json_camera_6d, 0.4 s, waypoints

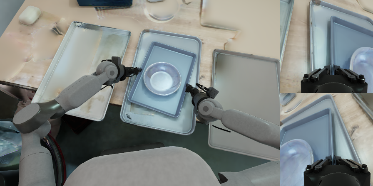R 271 -46 1002, -7 -39 92, 85 46 26, 11. L 4 -139 1042, 53 -18 83, 85 12 -52, 12. Camera 926, 0 -39 -92
{"right": {"position": [0.271, -0.046, 1.002], "rotation": [0.524, -0.797, -0.301, 0.849, 0.460, 0.260], "gripper": 0.011}, "left": {"position": [0.004, -0.139, 1.042], "rotation": [0.009, -0.976, -0.218, 0.847, 0.123, -0.516], "gripper": 0.012}}

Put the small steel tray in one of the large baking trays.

{"right": {"position": [0.270, -0.064, 0.955], "rotation": [0.522, -0.800, -0.296, 0.850, 0.458, 0.261], "gripper": 0.000}, "left": {"position": [0.006, -0.156, 0.994], "rotation": [0.009, -0.976, -0.215, 0.847, 0.122, -0.517], "gripper": 0.000}}
